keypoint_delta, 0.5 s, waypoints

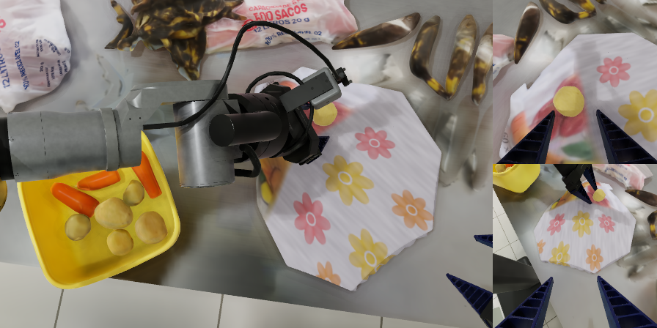R 280 664 41, -51 74 43, 64 0 77, 61. L 112 787 264, 61 73 31, 45 0 -89, 58. Camera 838, 0 97 24, 100 0 0

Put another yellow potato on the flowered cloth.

R500500500497500497503500503 L485471494502500496497500504
